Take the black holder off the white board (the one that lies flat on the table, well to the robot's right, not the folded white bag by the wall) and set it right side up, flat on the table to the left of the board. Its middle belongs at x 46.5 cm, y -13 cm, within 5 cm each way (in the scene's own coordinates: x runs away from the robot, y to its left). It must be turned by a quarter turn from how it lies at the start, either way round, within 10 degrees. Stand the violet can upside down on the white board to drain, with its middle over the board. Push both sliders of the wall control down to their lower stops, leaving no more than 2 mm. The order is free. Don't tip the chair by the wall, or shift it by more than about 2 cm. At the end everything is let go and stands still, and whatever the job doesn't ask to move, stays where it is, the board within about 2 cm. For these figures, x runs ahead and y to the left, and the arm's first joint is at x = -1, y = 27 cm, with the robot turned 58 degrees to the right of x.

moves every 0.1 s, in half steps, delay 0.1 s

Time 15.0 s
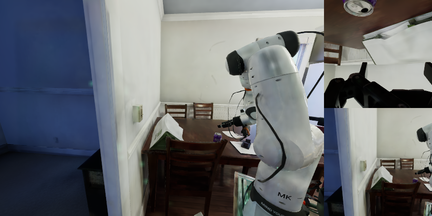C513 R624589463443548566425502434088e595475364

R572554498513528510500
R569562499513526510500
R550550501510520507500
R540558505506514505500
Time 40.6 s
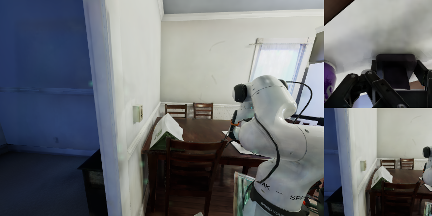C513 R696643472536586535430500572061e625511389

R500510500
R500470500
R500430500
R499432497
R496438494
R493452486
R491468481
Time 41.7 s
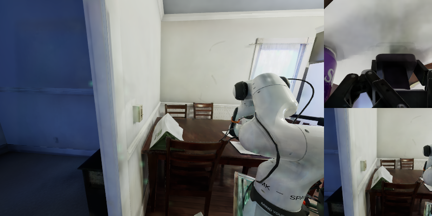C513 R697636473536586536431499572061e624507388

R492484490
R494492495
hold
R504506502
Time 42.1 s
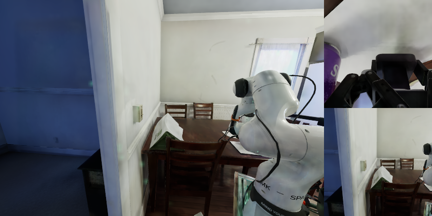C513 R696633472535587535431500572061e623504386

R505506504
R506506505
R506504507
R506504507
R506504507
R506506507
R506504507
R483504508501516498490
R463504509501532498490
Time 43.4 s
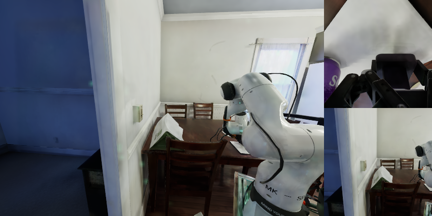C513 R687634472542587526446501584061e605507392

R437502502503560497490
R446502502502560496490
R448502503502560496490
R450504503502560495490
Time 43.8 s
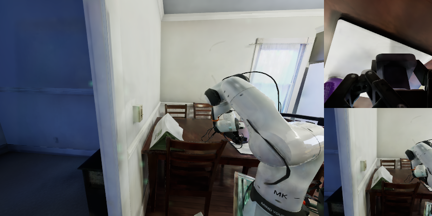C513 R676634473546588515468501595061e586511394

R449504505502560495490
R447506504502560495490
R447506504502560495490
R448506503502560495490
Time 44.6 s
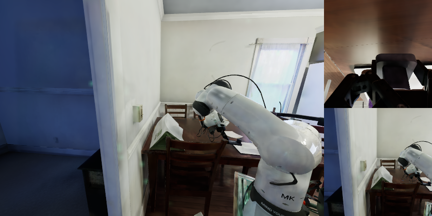C513 R653633474547587486527501596061e566523392

R447504504501560494490
R446506504501560494490
R445510505501560494490
R447516506500562496490
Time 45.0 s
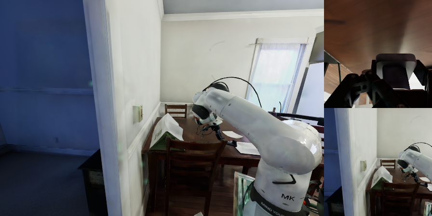C513 R641633475542587473552501585061e566527393

R469544506500548496490
R490570507500534496490
R507574503502522496490
R513568500499514497490
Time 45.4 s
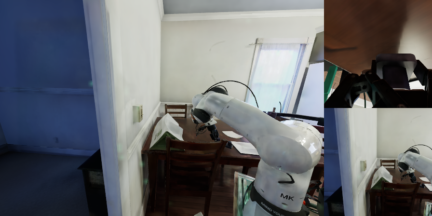C513 R634637476537587466568500574061e568532395

R513548500501512498490
R509530504503510499490
R506516505502510501527
R505510504502508501527
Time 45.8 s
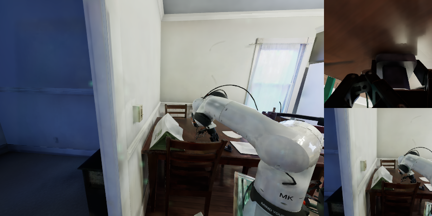C513 R635644475537586464569500572061e570538397

R505508502502508501527
R507508499502510501520
R508510497502510501511
R508510497502510501500
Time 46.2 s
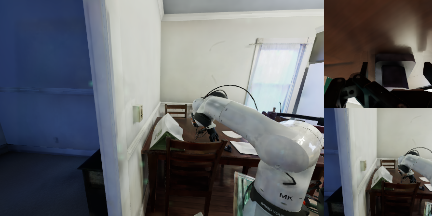C513 R635644476537586465569500572087e570538397

R506508496499508502500
R503506497
hold
hold
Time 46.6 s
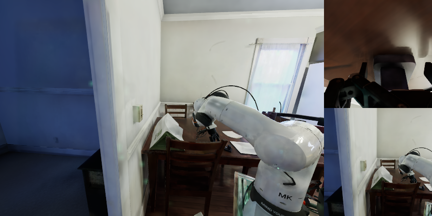C513 R636645476535587464572500569088e572538397

hold
hold
hold
R484456515
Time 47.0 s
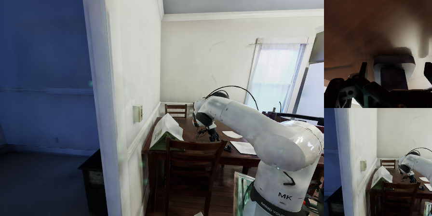C513 R635645476535586463572500569088e573538398

R468416532
R454378547
R446354556
R459386541
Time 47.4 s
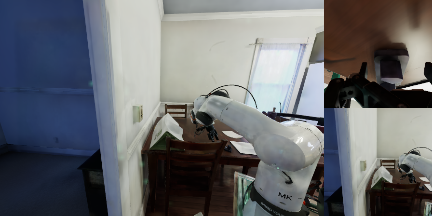C513 R631636480536585463572500570088e573536398

R478432523
R497474507
R507498499
R506506496
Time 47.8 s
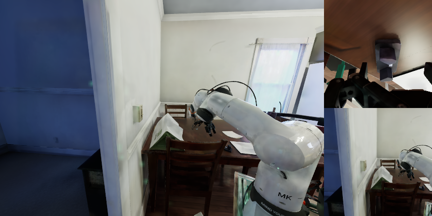C513 R627624484535586464572500569088e574532397

R503506497
R498506499
R498504499
hold
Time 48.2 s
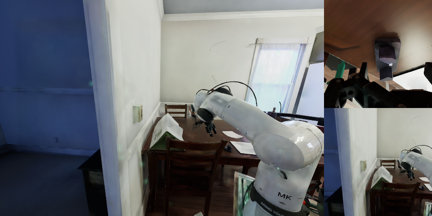C513 R627624484535586463572500569088e575532397

hold
hold
hold
hold
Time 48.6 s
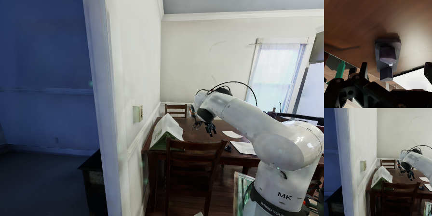C513 R627625484535586463572500569088e575532398

hold
hold
hold
hold
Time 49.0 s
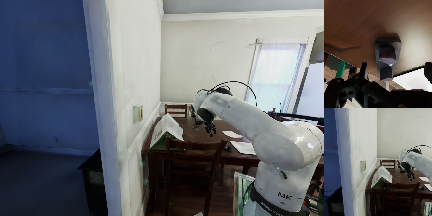C513 R627625484535586463572500569088e575532397

hold
hold
hold
hold
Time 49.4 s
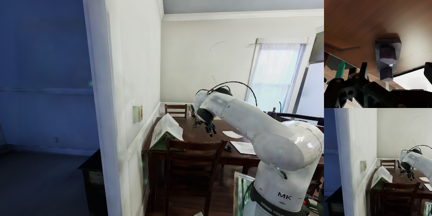C513 R627625484535586463572500569088e575532397

done
